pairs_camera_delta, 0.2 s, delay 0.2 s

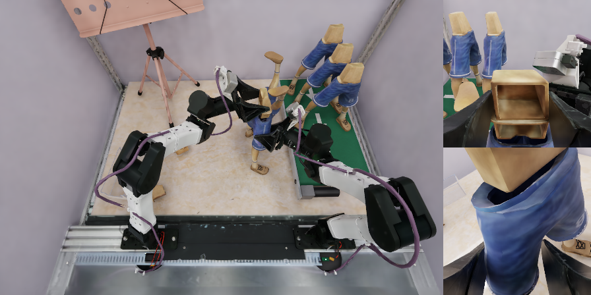R 141 -55 792, -81 -49 33, 58 -54 61, 59. L 130 -148 702, 93 -25 -26, 9 86 -50, 57. Camera 860, -4 -50 -87

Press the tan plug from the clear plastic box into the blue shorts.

R: position x=+0 y=+0 z=+0 rotation rx=+0.0 ry=+0.0 rz=+0.1 grip=-41 | L: position x=+1 y=+17 z=+25 rotation rx=+0.3 ry=-0.3 rz=-0.4 grip=-41
